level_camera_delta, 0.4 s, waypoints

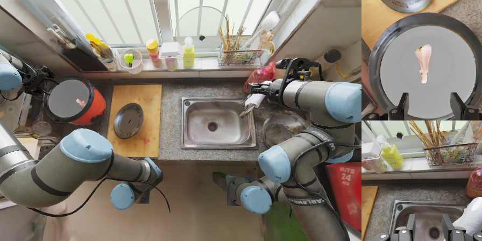R 260 551 270, -21 81 55, 98 20 8, 40. L -662 672 339, 0 100 -1, -51 0 -86, 60. Camera 998, -4 97 24, 100 4 0

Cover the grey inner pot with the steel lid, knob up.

R353556572495497529501 L500500500500500500501
